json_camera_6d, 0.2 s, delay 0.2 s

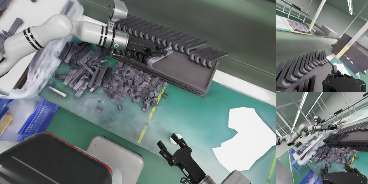R 97 158 557, -56 -65 51, 78 -20 60, 60. L 84 -140 605, 92 13 38, 20 66 -73, 12. Camera 763, 0 -26 -96
{"right": {"position": [0.097, 0.158, 0.557], "rotation": [0.291, -0.731, -0.617, 0.776, -0.198, 0.599], "gripper": 0.060}, "left": {"position": [0.084, -0.140, 0.605], "rotation": [0.344, -0.742, -0.575, 0.203, 0.657, -0.727], "gripper": 0.012}}

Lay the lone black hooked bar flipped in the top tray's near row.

{"right": {"position": [0.126, 0.202, 0.565], "rotation": [0.114, -0.765, -0.634, 0.857, -0.247, 0.452], "gripper": 0.060}, "left": {"position": [0.110, -0.144, 0.611], "rotation": [0.476, -0.610, -0.634, 0.210, 0.778, -0.592], "gripper": 0.000}}
